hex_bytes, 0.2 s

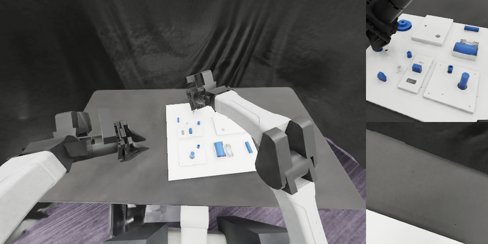R 44 517 434, -29 69 66, 92 1 40, 41. L -153 417 180, 81 43 41, 45 0 -89, 35. Camera 547, -3 84 54, 100 4 0

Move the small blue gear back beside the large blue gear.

7F07F87FD7F37EB800FFF800800800800800800870
